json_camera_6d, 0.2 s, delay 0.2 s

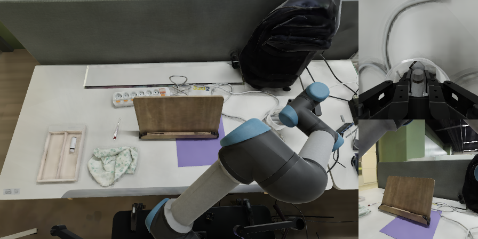R 545 -15 1041, 8 32 95, -5 95 -31, 20. Camera 1021, 0 -41 -91
{"arm": {"position": [0.545, -0.015, 1.041], "rotation": [0.995, 0.018, -0.095, -0.047, 0.949, -0.313], "gripper": 0.020}}

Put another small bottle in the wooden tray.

{"arm": {"position": [0.544, -0.014, 1.040], "rotation": [0.995, 0.017, -0.095, -0.047, 0.948, -0.315], "gripper": 0.020}}
